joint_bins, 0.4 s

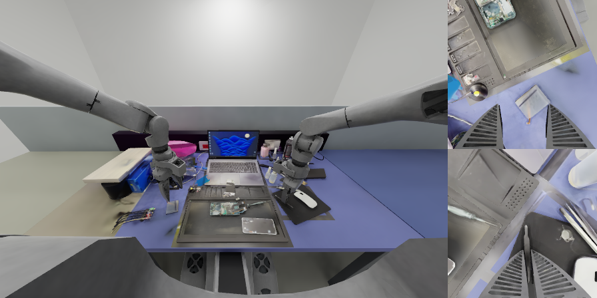R joints 29 -52 -137 -103 106 -60 -7, 186 -285 21, 1 -1 -100, 64 -77 2, 8. L joints -50 50 157 -118 -28 18 -51, 176 266 91, 0 0 -100, -91 42 0, 74. Base. Camera -237 26 573, 86 0 -51, 0 -100 0

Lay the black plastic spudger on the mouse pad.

130 131 120 127 130 135 126 35 128 128 128 128 128 128 128 159 128 128 128
